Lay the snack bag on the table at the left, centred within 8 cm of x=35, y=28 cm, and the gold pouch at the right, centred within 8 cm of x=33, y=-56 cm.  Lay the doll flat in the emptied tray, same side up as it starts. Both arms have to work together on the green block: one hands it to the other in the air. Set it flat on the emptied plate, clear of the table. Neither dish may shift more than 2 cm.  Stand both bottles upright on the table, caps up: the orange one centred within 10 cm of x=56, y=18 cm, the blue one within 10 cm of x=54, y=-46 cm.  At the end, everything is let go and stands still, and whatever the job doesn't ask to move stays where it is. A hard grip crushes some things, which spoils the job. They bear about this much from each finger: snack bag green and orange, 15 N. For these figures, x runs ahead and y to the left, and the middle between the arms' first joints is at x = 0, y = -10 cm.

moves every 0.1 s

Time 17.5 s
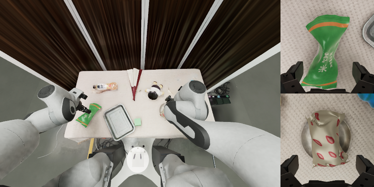C567 R557682298499600500579501439085e558548205 L400686294500600500591500458074e432548211

R501516507500493499500 L499499501
R501513506499494499500 L499499501
R502511504499496499500 L499499501
R502508504499497499500 L499499501
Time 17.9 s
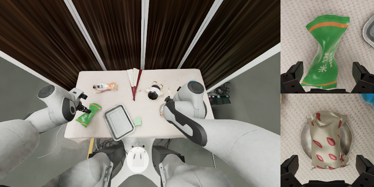C567 R556684298499600500581501442085e558548207 L400686294500600500591500458074e432548211

R502506505 L499499501
R501506505 L499499501
R501506505
R501506504
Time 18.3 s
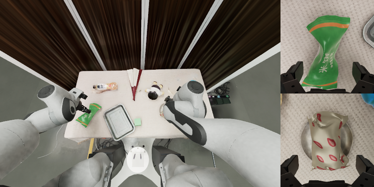C567 R556685298499600500582501442085e558548208 L400686294500600500591500458074e432548211

R502505503
R502503502
hold
hold
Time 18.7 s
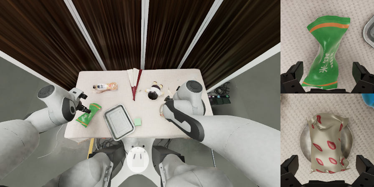C567 R557686299500600499582499443085e558548211 L400686294500600501591500458074e432548211

R499498499
R499498499
R499498498
R499498498
R499498498
R499498498
R499498498
R499498498
R499513501
R499528503
R500540504500499500500
